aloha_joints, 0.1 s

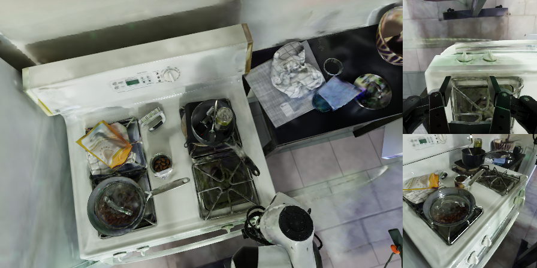R joints -6 -31 -10 -145 -4 110 -9, 344 -101 162, -9 4 -99, 6 100 4, 56. Camera 458 55 1062, 26 -7 -96, -28 -96 0
[-0.096, -0.534, -0.180, -2.534, -0.078, 1.917, -0.164, 0.64]

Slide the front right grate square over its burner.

[-0.071, -0.530, -0.152, -2.640, -0.055, 2.152, -0.114, 0.51]
